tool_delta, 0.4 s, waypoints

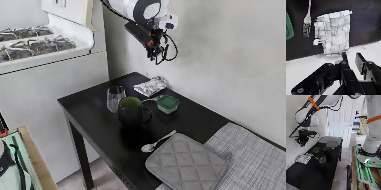R 43 301 801, -2 93 37, -59 -30 75, 22. Camera 507, 1 54 84, 100 -2 0

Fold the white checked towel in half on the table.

R504500507499500500499
